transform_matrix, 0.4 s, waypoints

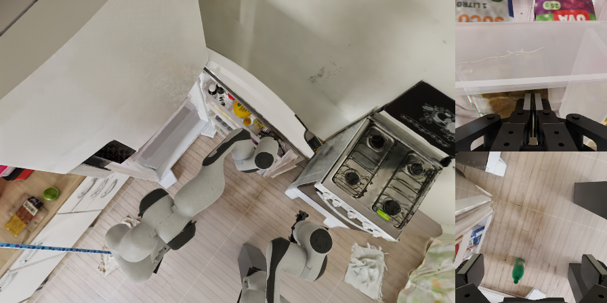R 337 -293 315, 3 1 -100, -100 0 -3, 85. L 706 -80 214, 55 -4 -83, 29 95 14, 1. Camera 339 8 1475, 17 7 -98, 36 -93 0
right matrix: 0.002 -1.000 0.029 0.337 -1.000 -0.002 0.012 -0.293 -0.012 -0.029 -1.000 0.315; gripper: 0.085
left matrix: -0.783 0.291 0.549 0.706 0.322 0.946 -0.042 -0.080 -0.532 0.144 -0.835 0.214; gripper: 0.001

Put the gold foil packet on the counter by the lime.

left matrix: -0.778 0.296 0.554 0.700 0.316 0.947 -0.062 -0.094 -0.543 0.127 -0.830 0.216; gripper: 0.000
